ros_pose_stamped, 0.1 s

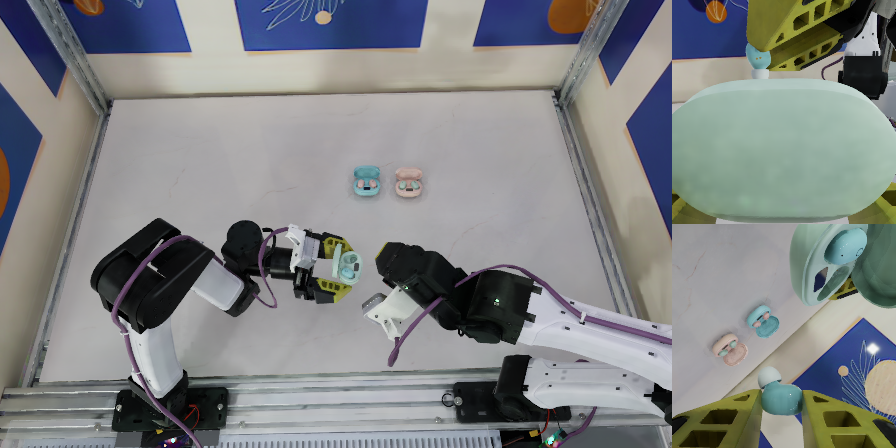R 198 -91 205, 73 35 -59, 18 74 65, 20. L 200 -18 148, -16 -99 1, -99 16 -2, 58. Camera -179 -1 959, 51 0 -86, -2 -100 -2
right_pose: {position: {x: 0.1981, y: -0.0906, z: 0.2054}, orientation: {x: 0.220, y: 0.864, z: 0.290, w: 0.347}}
right_gripper: {position: 0.0198}
left_pose: {position: {x: 0.1996, y: -0.0182, z: 0.1477}, orientation: {x: 0.453, y: -0.539, z: 0.466, w: 0.536}}
left_gripper: {position: 0.0577}

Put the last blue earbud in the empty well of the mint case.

right_pose: {position: {x: 0.1987, y: -0.0710, z: 0.2126}, orientation: {x: 0.182, y: 0.866, z: 0.315, w: 0.344}}
right_gripper: {position: 0.0172}
left_pose: {position: {x: 0.1936, y: -0.0349, z: 0.1389}, orientation: {x: 0.455, y: -0.543, z: 0.446, w: 0.547}}
left_gripper: {position: 0.0472}
